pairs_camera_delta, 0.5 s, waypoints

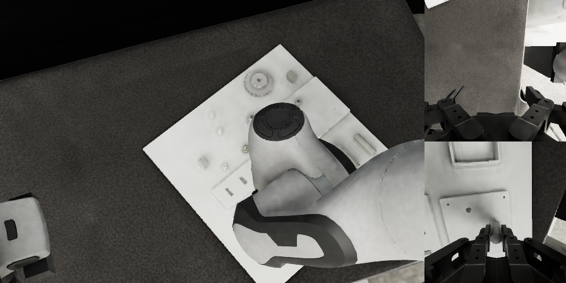R 129 143 986, 13 52 84, 55 67 -50, 15. L -253 178 706, 3 38 92, 33 87 -37, 85. Camera 1033, 0 -36 -93

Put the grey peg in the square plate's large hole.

R: position x=+0 y=+3 z=+8 rotation rx=+5.3 ry=-3.2 rz=+1.2 grip=-15
